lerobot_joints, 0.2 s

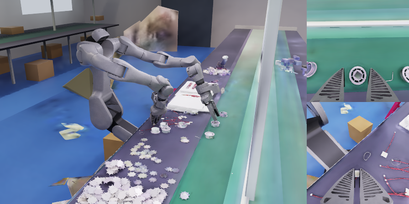R joints 4 -38 -114 -100 29 -4 59, 349 18 17, -34 35 -87, 72 69 0, 13. L joints 22 24 51 -61 -99 60 51, 732 153 61, 48 -2 -88, -4 -100 0, 71. Camera 967 -1663 813, -33 88 -34, 94 35 0
{"right_j1.pos": 3.8, "right_j2.pos": -37.8, "right_j3.pos": -113.7, "right_j4.pos": -100.0, "right_j5.pos": 28.8, "right_j6.pos": -4.0, "right_j7.pos": 59.0, "right_grip.pos": 11, "left_j1.pos": 22.0, "left_j2.pos": 23.7, "left_j3.pos": 51.4, "left_j4.pos": -60.9, "left_j5.pos": -98.9, "left_j6.pos": 60.2, "left_j7.pos": 51.4, "left_grip.pos": 59}

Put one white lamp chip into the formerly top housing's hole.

{"right_j1.pos": 3.8, "right_j2.pos": -37.9, "right_j3.pos": -113.8, "right_j4.pos": -100.1, "right_j5.pos": 28.7, "right_j6.pos": -4.0, "right_j7.pos": 59.1, "right_grip.pos": 6, "left_j1.pos": 22.0, "left_j2.pos": 23.7, "left_j3.pos": 51.4, "left_j4.pos": -60.9, "left_j5.pos": -98.9, "left_j6.pos": 60.2, "left_j7.pos": 51.4, "left_grip.pos": 60}
